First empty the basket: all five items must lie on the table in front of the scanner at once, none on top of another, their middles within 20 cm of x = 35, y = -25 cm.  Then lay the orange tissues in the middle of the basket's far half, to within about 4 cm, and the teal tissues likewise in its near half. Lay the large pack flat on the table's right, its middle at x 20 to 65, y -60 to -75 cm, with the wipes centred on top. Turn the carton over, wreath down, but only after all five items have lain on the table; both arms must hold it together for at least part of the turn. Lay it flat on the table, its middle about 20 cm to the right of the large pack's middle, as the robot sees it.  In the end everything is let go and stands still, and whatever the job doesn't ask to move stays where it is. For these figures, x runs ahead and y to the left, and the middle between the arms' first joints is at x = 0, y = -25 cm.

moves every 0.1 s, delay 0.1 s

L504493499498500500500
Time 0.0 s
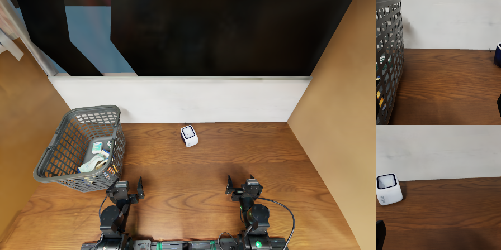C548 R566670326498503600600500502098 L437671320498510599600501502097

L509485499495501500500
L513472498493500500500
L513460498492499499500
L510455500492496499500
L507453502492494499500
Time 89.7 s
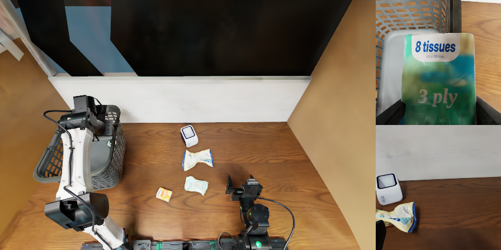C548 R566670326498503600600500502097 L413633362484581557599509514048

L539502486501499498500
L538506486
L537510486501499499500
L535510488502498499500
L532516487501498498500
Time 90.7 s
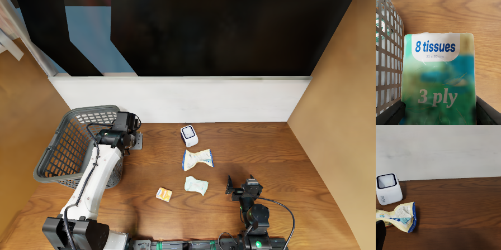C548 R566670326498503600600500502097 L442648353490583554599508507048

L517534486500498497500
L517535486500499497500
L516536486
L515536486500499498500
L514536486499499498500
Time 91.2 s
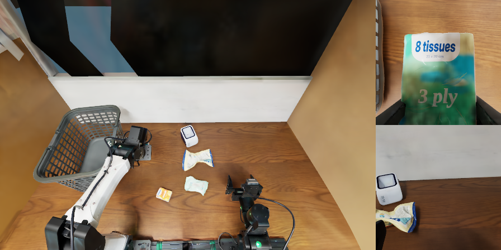C548 R566670326498503600600500502097 L450664349493585553600506505048

L514537487
L513537487500499497500
L513538486
L512538486500499497500
L512538487
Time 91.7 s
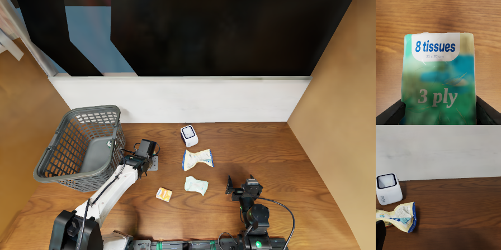C548 R566670326498503600600500502097 L456680345496586551600504503048

L510539488499499498500
L509542488
L507546488498499499500
L505549488497499499500
L502535490497498500500
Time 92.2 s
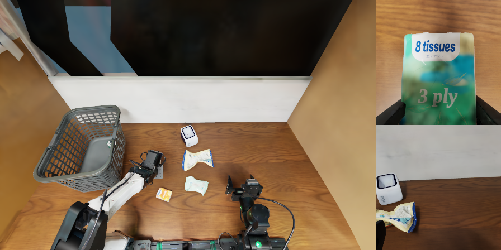C548 R566670326498503600600500502097 L460695342499585553600501501048

L501531491497498500500
L501528495
L499531494
L498527491
L498522492
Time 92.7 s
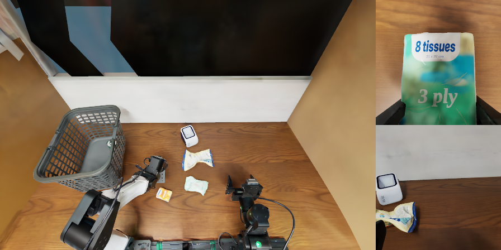C548 R566670326498503600600500502097 L461705341498586551600501502048

L498518494
L498518495
L498518494
L498516494
L498515493
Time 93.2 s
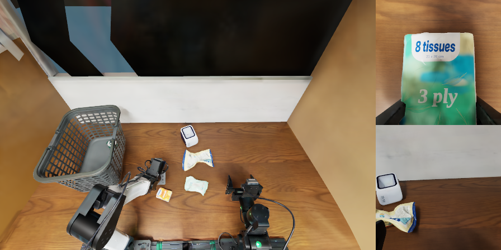C548 R566670326498503600600500502097 L461709341499586551600501502048

L498515493
L498514494
L498512494499499500531
L498509494499499500531
L497508493499499500517
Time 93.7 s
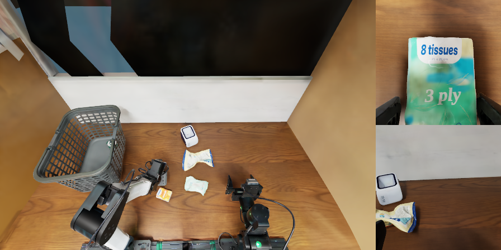C548 R566670326498503600600500502097 L462711341499586551600501502078

L497507493
L497507493
L498507494
L498505495
L499503497
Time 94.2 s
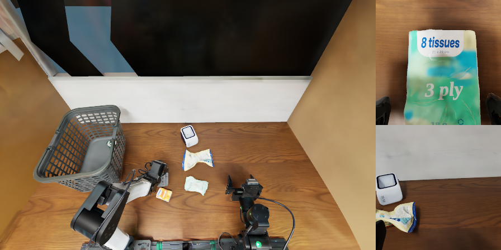C548 R566670326498503600600500502097 L461713340498586551600501502078

L500502499
hold
hold
hold
hold
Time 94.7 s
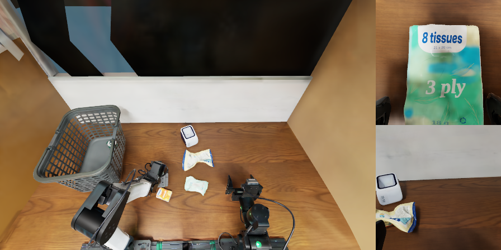C548 R566670326498503600600500502097 L461713340498586550600501503078

L500492495
L500485491
L501473485
L502461485
L501455489504499499500
L499452494505499499500
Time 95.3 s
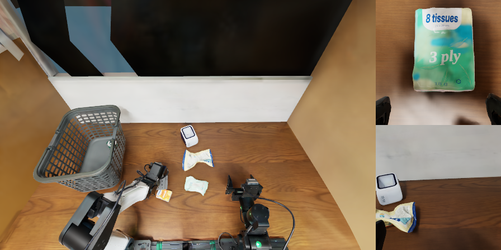C548 R566670326498503600600500502097 L461705332497588547600502502078

L498449503506499498500
L498443511508499498500
L497443515508499498500
L494444516507499499500
L490445518507499499500
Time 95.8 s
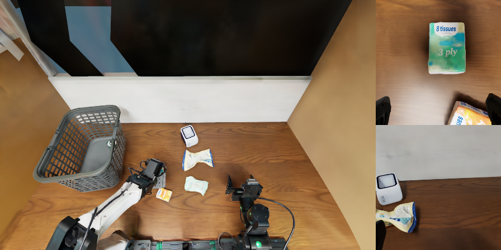C548 R566670326498503600600500502097 L460689331496587549600503503078

L488445519507499499500
L488445518507499499500
L488445518507500499500
L488446518507500499500
L487446517507501499500
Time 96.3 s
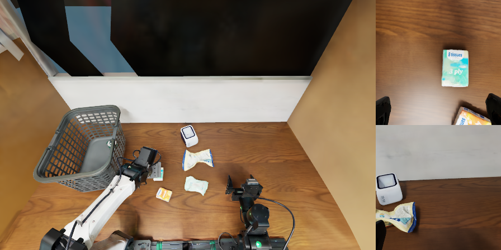C548 R566670326498503600600500502097 L455672337493585553600503507078

L487448517506501499500
L487450516506502499500
L486452517505502499500
L485455516504502499500
L484455516504502499500
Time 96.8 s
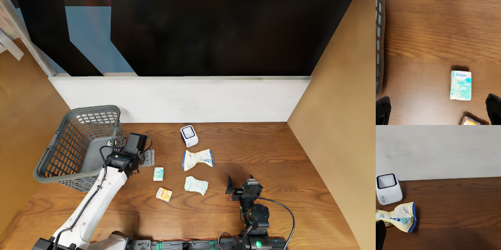C548 R566670326498503600600500502097 L448655343492582557600503509078

L482456515505502499500
L479458515505502499500
L476461515504501498500
L471467514504502498505
L469471514504502497505
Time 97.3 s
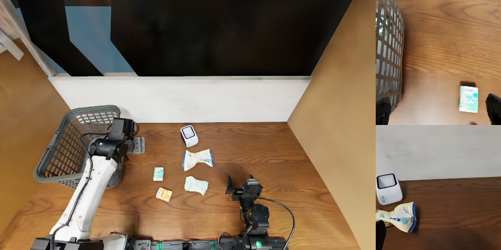C548 R566670326498503600600500502097 L438641350490579561599502513080

L467477511503502496500
L466481512503503496500
L465485511503503495500
L465487511504504495500
L466489510504504495500
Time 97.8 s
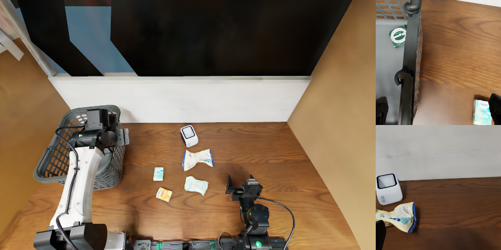C548 R566670326498503600600500502097 L421638355490578561598498518082

L466489511504504495500
L466490513505504495500
L466492513505504495500
L466495513505504495500
L467496514506504496500
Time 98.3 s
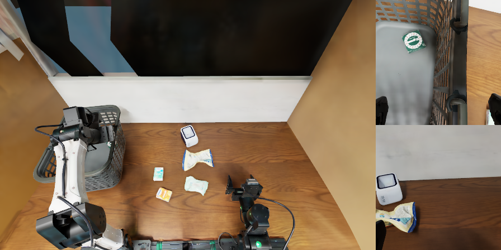C548 R566670326498503600600500502097 L404640359494579562597491521082

L468500515506504496500
L469504516506504497500
L473510517505504497500
L477515518504503498500
L482519518503503498500
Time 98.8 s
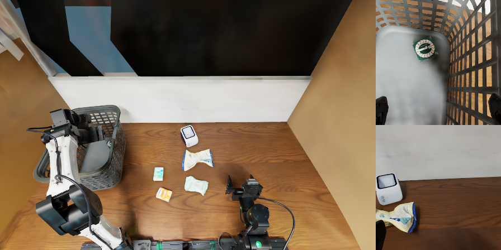C548 R566670326498503600600500502097 L391648365496577563597487522082

L484524516502503498500
L487530514501503498500
L488536513499502497500
L490538513499502497500
L491538514499501498500
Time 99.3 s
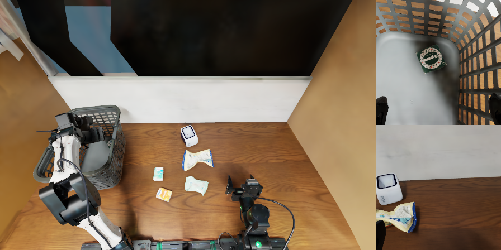C548 R566670326498503600600500502097 L385660373497577564597487521082

L493539513
L495539513498501498500
L497539514
L497540515498500499500
L500527509
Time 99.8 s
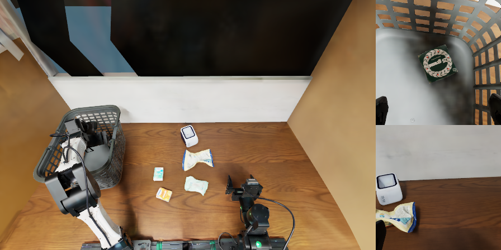C548 R566670326498503600600500502097 L381676379496577564597487521082

L502525508
L501521509499500500500
L501523510
L503520505
L503517504
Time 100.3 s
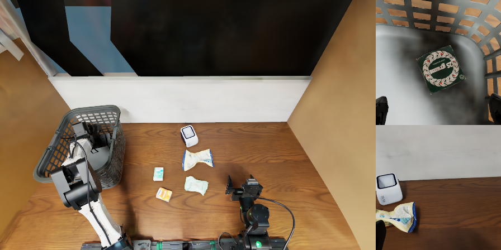C548 R566670326498503600600500502097 L381686382496578562597488522082

L501513505500499499500
L501513505
L503514503
L502514503
L502512503
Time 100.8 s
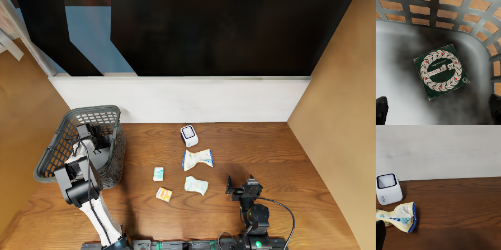C548 R566670326498503600600500502097 L381690384495578562596488523082

L502512503
L502511503499500499500
L502509502
L502506502
L502503501
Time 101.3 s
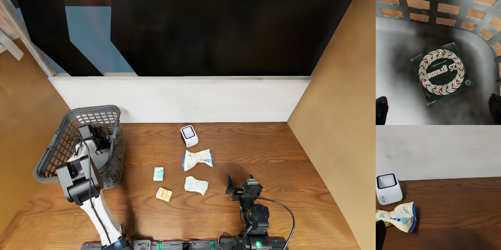C548 R566670326498503600600500502097 L381693385494579561596488524082

L502502501
L501502501
L502502501
L502502501
L502501501
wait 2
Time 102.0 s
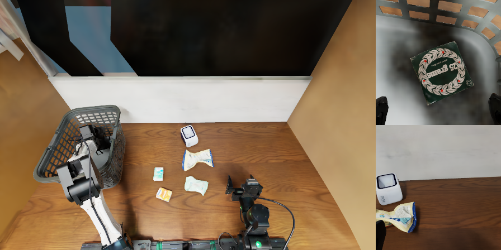C548 R566670326498503600600500502097 L381693385494579561596488524082

hold
hold
hold
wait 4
L499506506499500500505
L499513511498499499505
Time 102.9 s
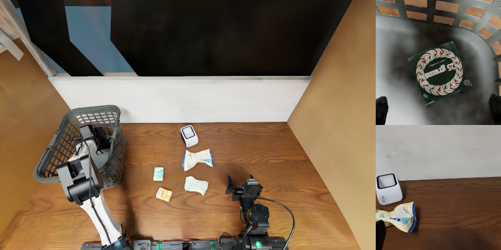C548 R566670326498503600600500502097 L382694385495579561596487524085

L498518517
L497516518
L495510517
L494503515501498501500
L493499514502498502500
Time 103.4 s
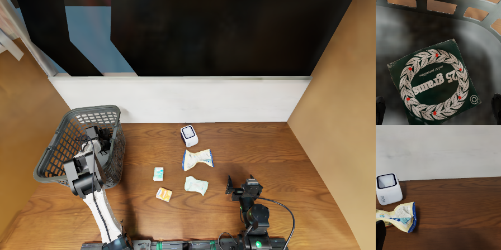C548 R566670326498503600600500502097 L383704391498581558596485524087

L493498512502498502500
L494499510501498502500
L493500510501498502500
L493498510502498503500
L493498509502498503500
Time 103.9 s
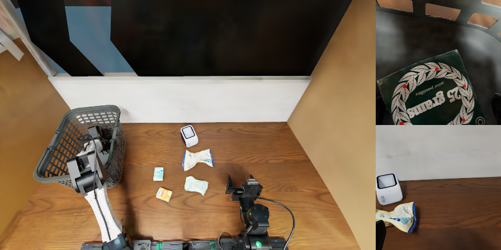C548 R566670326498503600600500502097 L382707394498581559596484524087

L494500508501498503500
L494500507
L495500505500499502495
L495500503500499502495
L496500502500499502490
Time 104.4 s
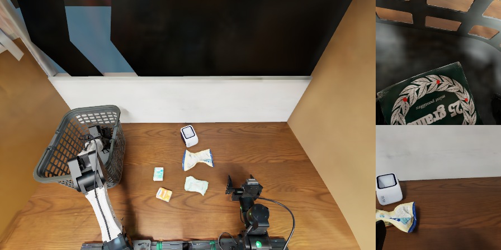C548 R566670326498503600600500502097 L382707395497580560596485524083

L496500502500499501490
L496500502499499501490
L497499501500499501490
L497499500499499501490
L498499499499499501490
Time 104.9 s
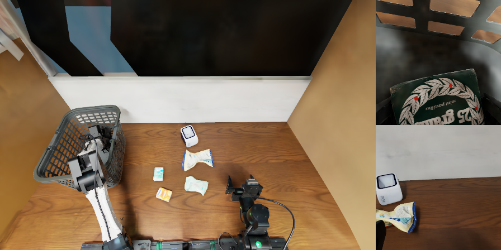C548 R566670326498503600600500502097 L381707396496580560596486525067

L499499499499499501490
L499499499500500500495
L499499499500500500495
L499499499500500500495
L499499500500500500505
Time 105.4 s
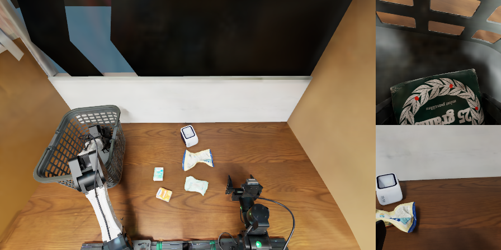C548 R566670326498503600600500502097 L381707396496580560596486525067

hold
hold
L500490500
L500482500
L499468499
L498455499503501501500
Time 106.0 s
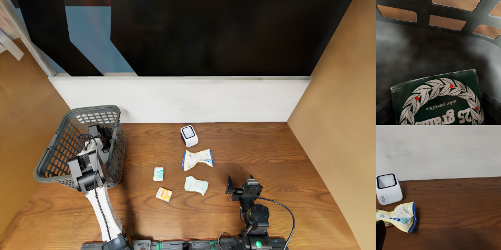C548 R566670326498503600600500502097 L382707394497583556595485526066

L498441500506502502500
L499428501508503503500
L498418501511504504500
L498416500512505504500
L500420497511506503500
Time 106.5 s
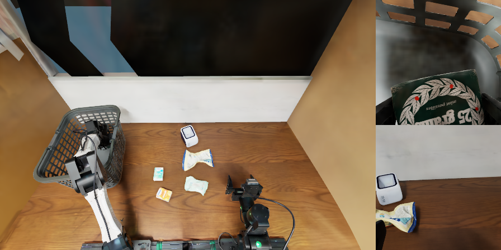C548 R566670326498503600600500502097 L383693392499584554596485524066

L500425494511506503500
L500427493511506503500
L502427492511506503500
L503425492511506503500
L504424491511506503500
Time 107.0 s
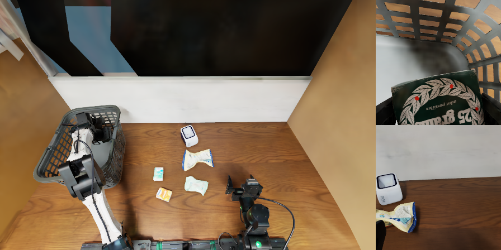C548 R566670326498503600600500502097 L385676388501582557597485519066

L505425490512506503500
L506426489512505503500
L509428488512505503500
L511429488512506503500
L515431487512506503500
